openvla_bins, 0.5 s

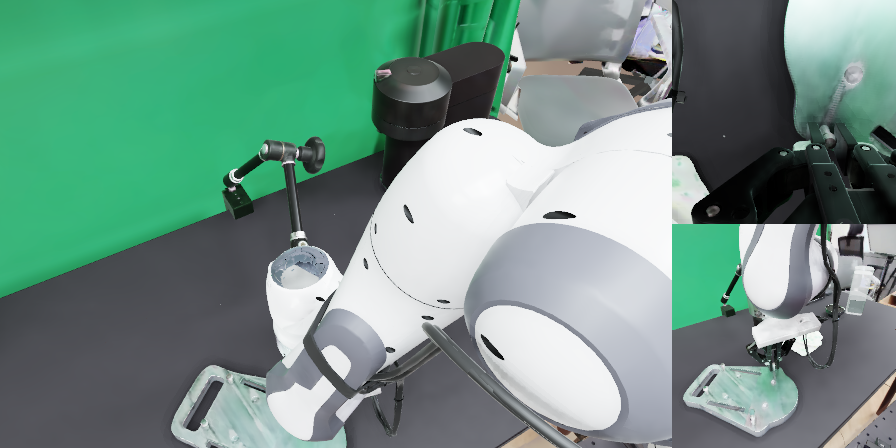R -36 273 859, 3 66 75, -96 22 -15, 12. Camera 871, 0 -65 -76

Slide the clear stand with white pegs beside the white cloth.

128 128 128 128 128 129 78
